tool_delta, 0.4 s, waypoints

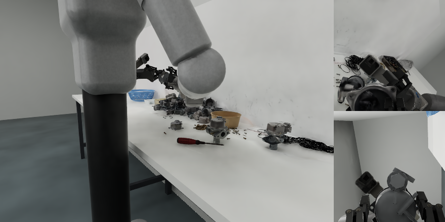R 3 27 955, -35 -16 92, -13 98 12, 60. L -26 7 948, 92 -6 -40, -31 -73 -61, 5. Camera 259, 0 19 98, 100 0 0

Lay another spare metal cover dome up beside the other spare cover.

R498502500500500501476 L500501500500500500495
